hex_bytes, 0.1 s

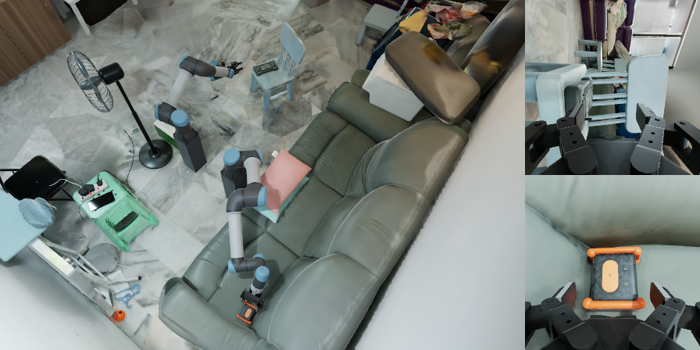R -83 2240 259, -27 81 -52, -89 0 46, 85. L -200 2387 2293, 89 0 45, 0 -100 0, 59. Camera 2771, 0 89 45, 100 0 0

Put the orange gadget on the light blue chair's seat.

8008008008008008000008198597028008008004E1
